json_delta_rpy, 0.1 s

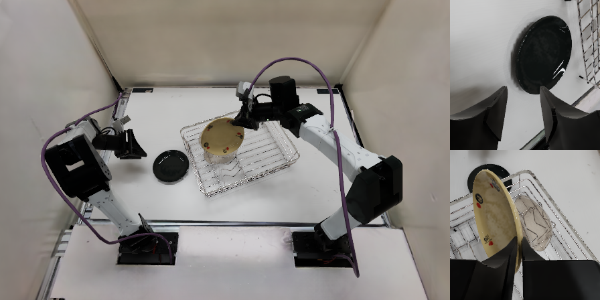R 350 -3 256, 22 90 -37, 98 -20 10, 4. L 324 374 81, 33 -62 -71, -12 -78 62, 40. Camera -120 23 855, 51 1 -86, 0 -100 -1

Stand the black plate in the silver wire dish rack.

{"right": {"position": {"x": 1.1, "y": 1.0, "z": -0.1}, "rotation": {"roll": -0.4, "pitch": -0.6, "yaw": 1.0}, "grip": 0.00}, "left": {"position": {"x": 1.3, "y": 3.9, "z": -2.6}, "rotation": {"roll": -0.6, "pitch": 0.9, "yaw": 0.2}, "grip": 0.49}}
